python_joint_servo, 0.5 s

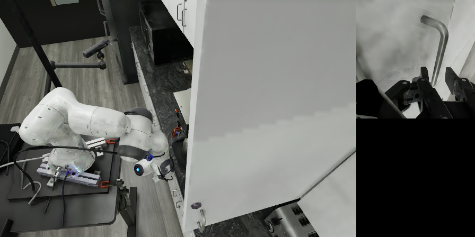R joints -15 90 18 -99 133 145 94, 413 180 -129, 42 56 -71, -78 -18 -60, 30. Camera 438 -577 1162, 5 66 -75, 100 -8 0
arm.servo_j([-0.262, 1.566, 0.311, -1.728, 2.328, 2.538, 1.636])
arm.gripper.move(0.030)

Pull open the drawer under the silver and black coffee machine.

arm.servo_j([-0.235, 1.586, 0.302, -1.697, 2.354, 2.538, 1.646])
arm.gripper.move(0.000)
